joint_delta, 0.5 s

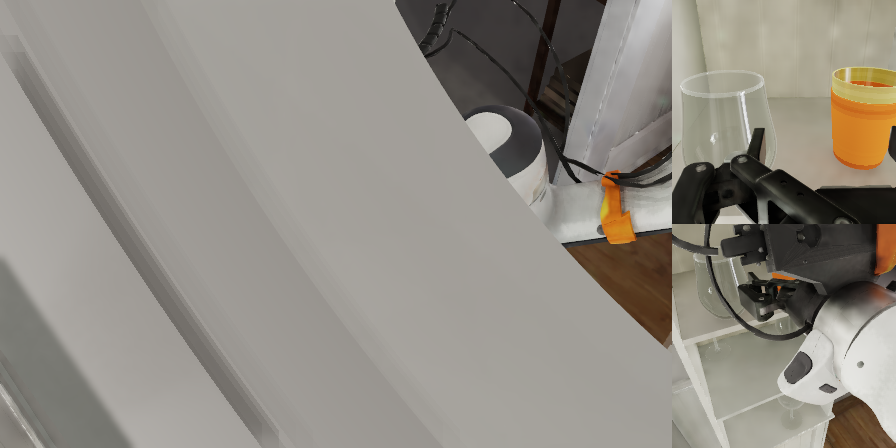R joints 31 -26 -1 -130 -99 133 -73, 568 175 328, 96 -27 -8, -27 -96 0, 88. Camera 76 670 931, 39 -50 -77, -78 -62 0

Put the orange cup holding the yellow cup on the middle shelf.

R482467460460485519500501
